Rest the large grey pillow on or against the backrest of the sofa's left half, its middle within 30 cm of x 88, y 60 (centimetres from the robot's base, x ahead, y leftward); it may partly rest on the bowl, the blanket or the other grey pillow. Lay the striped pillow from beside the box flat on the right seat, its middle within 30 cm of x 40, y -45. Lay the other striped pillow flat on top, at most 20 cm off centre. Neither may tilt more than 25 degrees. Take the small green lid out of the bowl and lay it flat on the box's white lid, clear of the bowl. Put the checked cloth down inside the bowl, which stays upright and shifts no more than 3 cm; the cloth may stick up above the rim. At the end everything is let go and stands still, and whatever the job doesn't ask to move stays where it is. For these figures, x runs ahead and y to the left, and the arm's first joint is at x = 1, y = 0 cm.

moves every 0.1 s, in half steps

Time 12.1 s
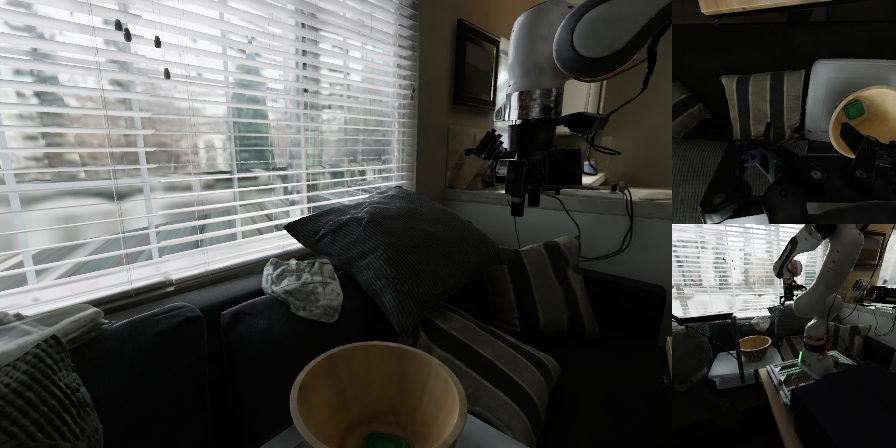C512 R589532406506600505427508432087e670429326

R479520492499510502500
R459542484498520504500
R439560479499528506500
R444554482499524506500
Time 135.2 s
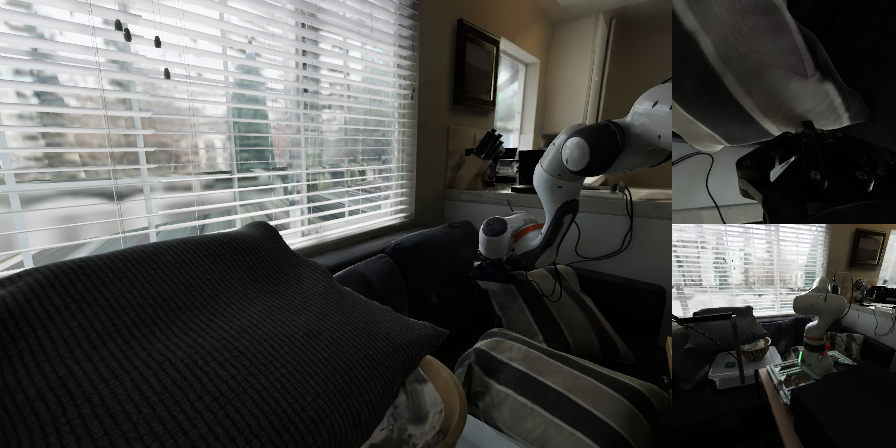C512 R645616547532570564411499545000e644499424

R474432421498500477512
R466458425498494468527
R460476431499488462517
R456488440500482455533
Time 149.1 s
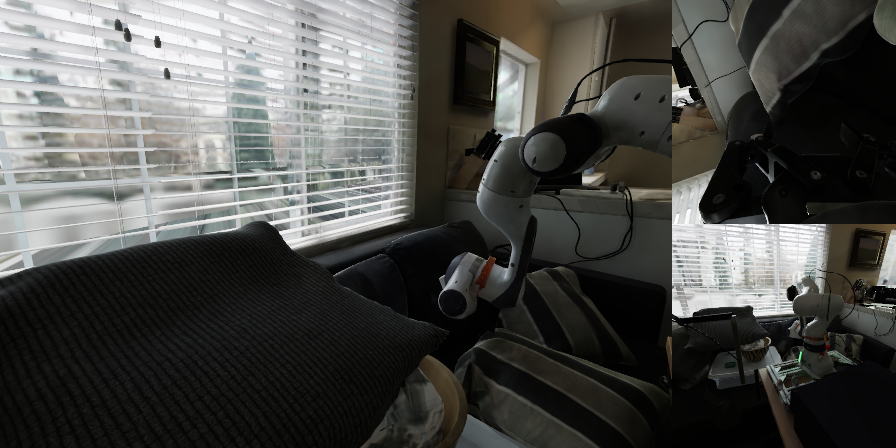C512 R614623514550535580467592481087e610498410

R537510547510504512500
R551514569514506518500
R556520586517504520500
R555526596521502521500
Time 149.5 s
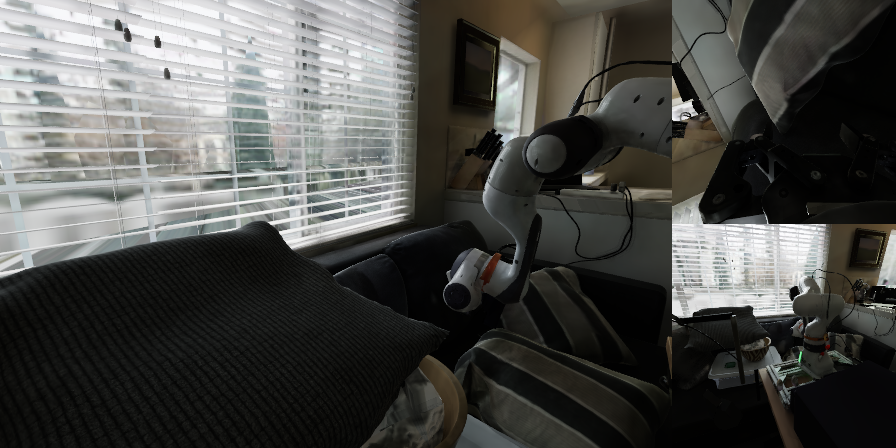C512 R622622521552536578459590486087e614499413

R549532595522500520500
R544536595522498520500
R541536598522498518500
R535534593521496517500
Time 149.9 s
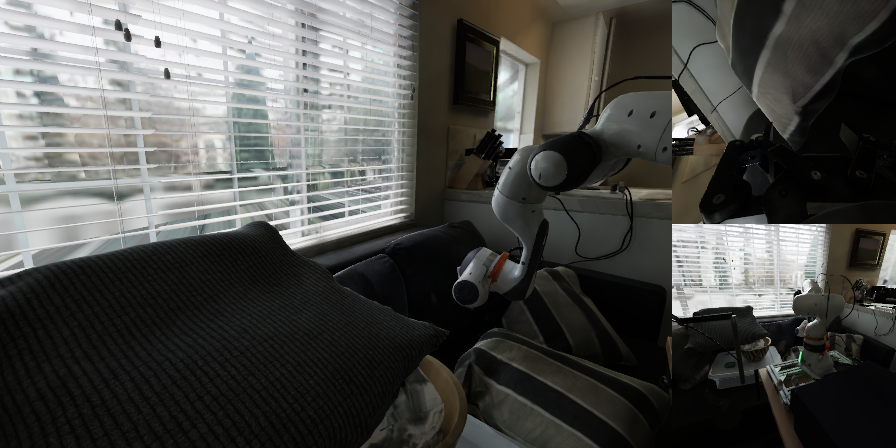C512 R632624532551535578449586495087e621506417

R532536594518494513500
R529538595517494511500
R515532574513492504500
R512532571511492501500
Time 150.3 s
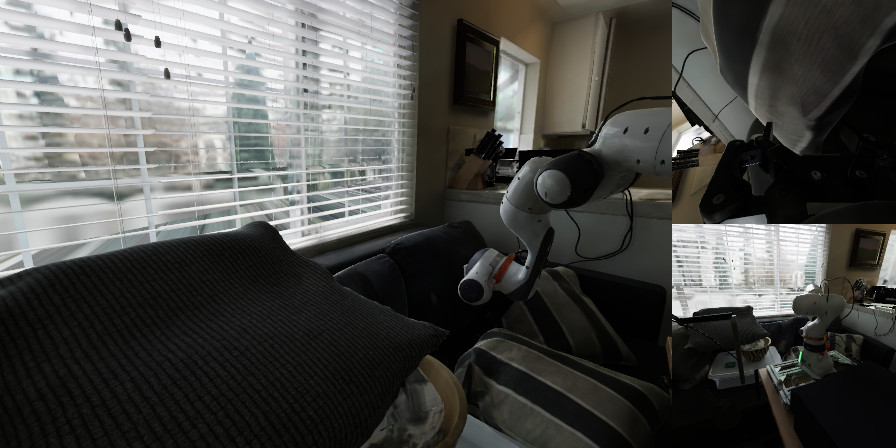C512 R639627542551534579444583500087e627514420

R506532565509490500500
R501528561506490496500
R504526555504490496500
R507522550505490494500
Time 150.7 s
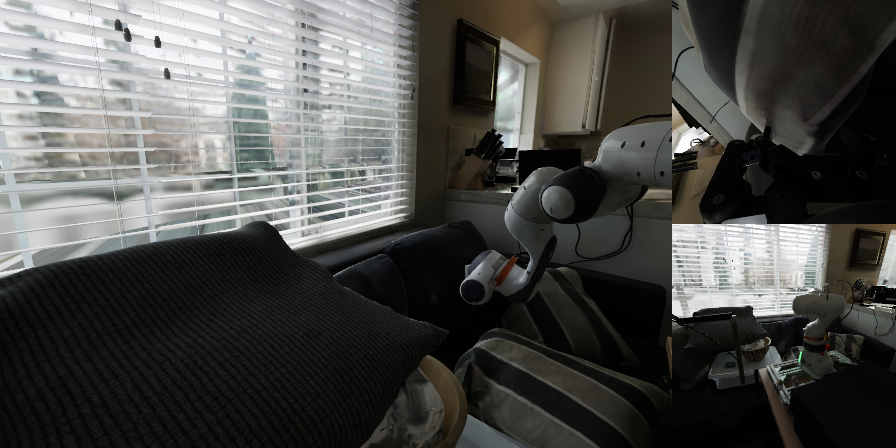C512 R641629548549534580443582501087e631522420

R509520545505492494500
R507518539504494493500
R503516530503494495500
R500514527503494495500
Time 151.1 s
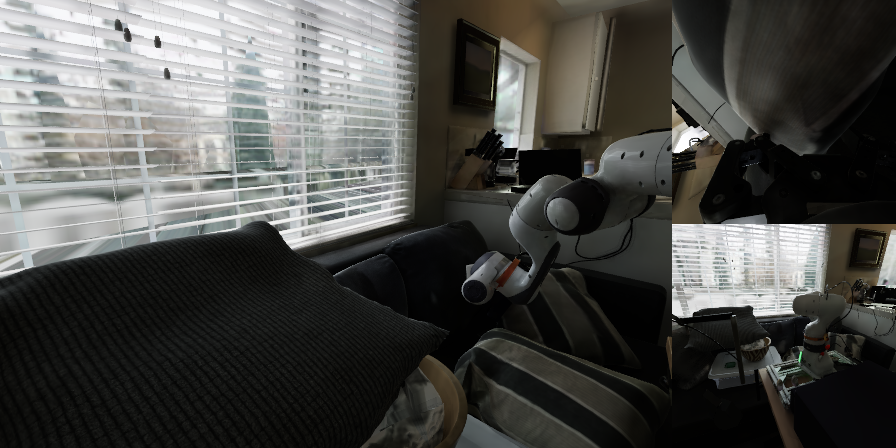C512 R643630552549533581443582501087e635528420

R502512523503494495500
R504510524503496495500
R505510522503496495500
R504510520
